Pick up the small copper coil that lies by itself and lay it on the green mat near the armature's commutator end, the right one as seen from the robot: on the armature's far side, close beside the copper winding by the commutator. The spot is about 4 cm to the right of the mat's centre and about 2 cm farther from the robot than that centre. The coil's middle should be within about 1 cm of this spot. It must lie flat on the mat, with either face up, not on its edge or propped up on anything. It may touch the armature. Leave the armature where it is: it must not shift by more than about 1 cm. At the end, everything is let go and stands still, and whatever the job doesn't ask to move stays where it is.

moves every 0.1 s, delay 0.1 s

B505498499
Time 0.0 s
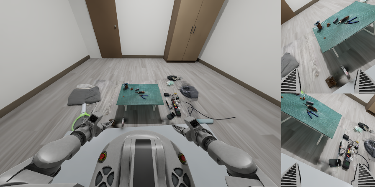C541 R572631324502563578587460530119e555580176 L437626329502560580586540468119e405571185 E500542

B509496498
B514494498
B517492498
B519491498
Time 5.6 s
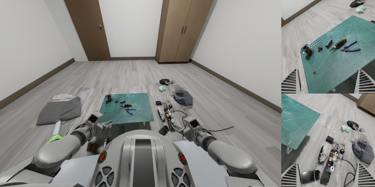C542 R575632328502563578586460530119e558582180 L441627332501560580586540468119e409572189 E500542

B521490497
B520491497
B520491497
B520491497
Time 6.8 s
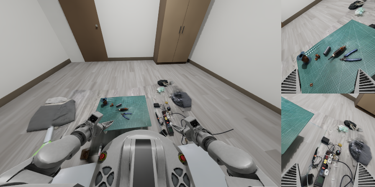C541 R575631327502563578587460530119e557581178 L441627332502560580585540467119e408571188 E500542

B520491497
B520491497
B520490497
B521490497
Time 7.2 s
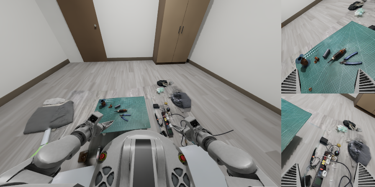C541 R575628328501563578586460532119e559578179 L440624330500560580586540469119e410568186 E500542

B521490497
B516492498
B511495499
B507497500
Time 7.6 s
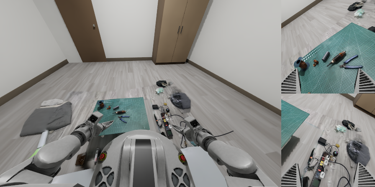C541 R573629327502563578586460531119e557579178 L439625330501560580586540468119e407569187 E500542

hold
hold
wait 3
L500505501e499502502
L500517502497500499500e496505508
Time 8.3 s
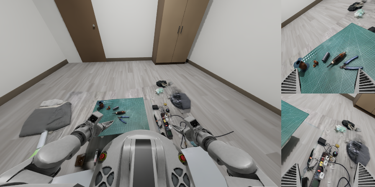C541 R573629327502563578586460531119e557579178 L438625330501560580586540468119e407570187 E500542

L499535502494500498500e493510517
L496548505491500497500e489514525
L491558508489499497500e486517533
L483563511488498497500e484517540
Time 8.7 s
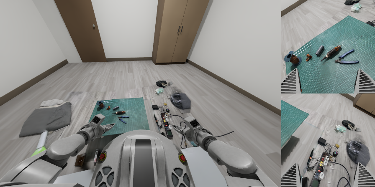C541 R573629327502563578586460531119e557579178 L438640331504567574587534465119e404573194 E500542

L475565514487496498500e483515545
L466562516486494498500e482512550
L458554519486493498500e481508553
L450544521486491498500e481502554
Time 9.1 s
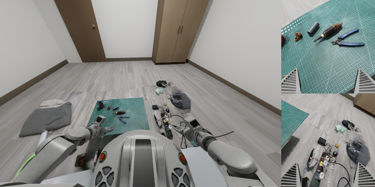C541 R573629327502563578586460531119e557579178 L429666335504580559591522465119e398578211 E500542

L445533523487489498500e482497554
L443521524489488497500e483492551
L444509524490487497500e484488547
L446499523492487496500e486485543
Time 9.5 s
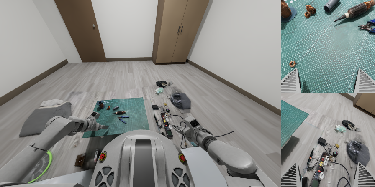C541 R573629327502563578586460531119e557579178 L409679342501590544597511476119e391577230 E500542

L452491522494487496500e488483537
L460486519495488495500e490483531
L467484516496490496500e492484525
L477486512498493497500e494487518
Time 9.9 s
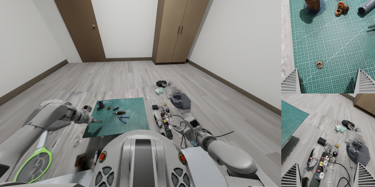C541 R573629327502563578586460531119e557579178 L393677349500593536600502493119e387571244 E500542

L485491507499496498500e496492510
L493497502e499497505
hold
hold
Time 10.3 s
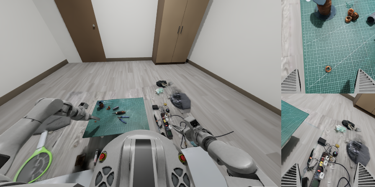C541 R573629327502563578586460531119e557579178 L388674352501594535600499498119e385568248 E500542

L498500499
L498500499
hold
hold
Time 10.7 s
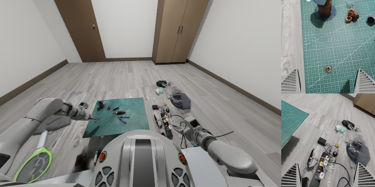C541 R573629327502563578586460531119e557579178 L388673352501594535600499498119e385568248 E500542

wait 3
L501505500499500500495
L501510502497500500495
L501511504497500500492
L500508507498499500492e498490517
L500509506498499500492e497488518
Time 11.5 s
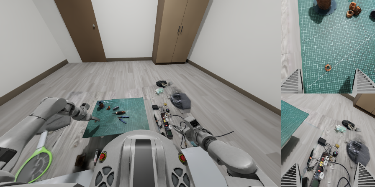C541 R573629327502563578586460531119e557579178 L389678351501595530600499498109e386568253 E500542

L495506509499499501492
L498507510498500501492
L501508509498500500492
L501505509500500499492e500492514
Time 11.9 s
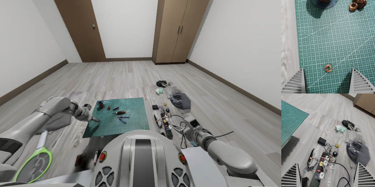C541 R573629327502563578586460531119e557579178 L388683352500597525600500498095e386565259 E500542

L501504507501500499492e498490509
L496501508501499501492
L498501507501499500492
L503502505501500499492
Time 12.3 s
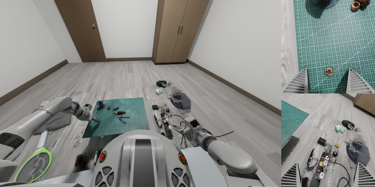C541 R573629327502563578586460531119e557579178 L388685354500597525600500498081e386563263 E500542

L502502504501500500492
L501501503501500500492e498493503
L501500503501500500492e498493503
L500500500500500500492 B500500500
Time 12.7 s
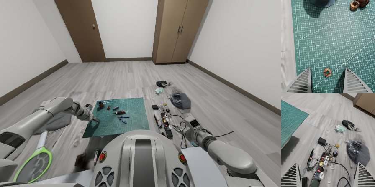C541 R573629327502563578586460531119e557579178 L389686354500597525600500497067e386563263 E500542

L500500500500500500492
L500501499500500500492
L501501500500500500492
L501501500500500500492
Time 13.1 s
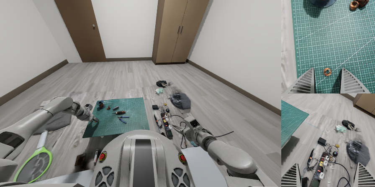C541 R573629327502563578586460531119e557579178 L389686354500597524600500497053e386563263 E500542

L501500500500500500492
L501501500500500500492
L501501500500500500492
L501500500500500500492
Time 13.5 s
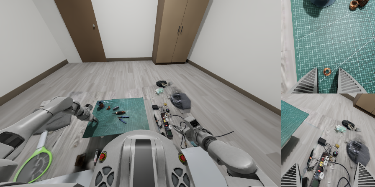C541 R573629327502563578586460531119e557579178 L389686354501597524600500497039e386563263 E500542

L500500500500500500492
L501500500500500500492
L501500500500500500492
L501500500500500500492
